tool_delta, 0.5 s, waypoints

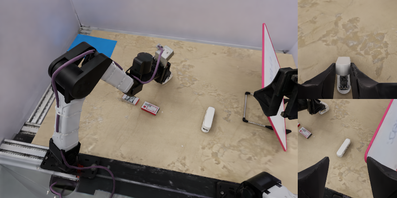R 281 352 250, -14 43 89, 99 0 16, 61. L 83 648 570, 69 29 66, 69 0 -72, 22. Camera 711, 0 84 54, 100 0 0

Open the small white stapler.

R500500500500500500501 L509500494500476500494
